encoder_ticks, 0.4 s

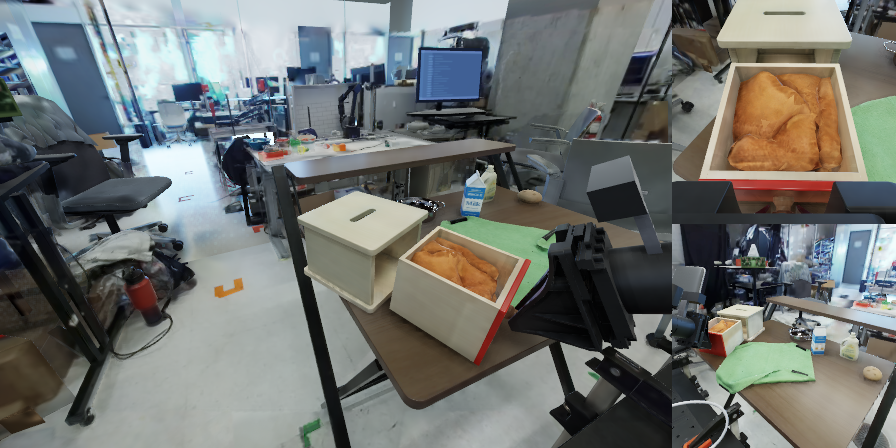R joints 22 114 47 34 -5 -2, 424 185 44, 75 39 -53, 46 -89 -1, 19. Camera 286 460 292, 84 -30 -45, -36 -93 -3
2299,3341,2587,2438,1996,2020,19

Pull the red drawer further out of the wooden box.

2301,3347,2588,2448,1995,2018,0
